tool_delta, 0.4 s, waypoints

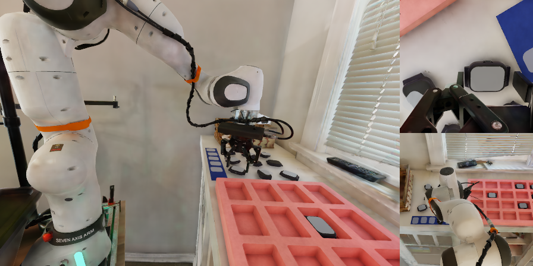R 158 266 534, 0 100 0, -88 0 47, 67. Camera 286, 2 26 97, 100 -7 0

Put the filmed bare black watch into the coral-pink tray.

R500499503500500499499
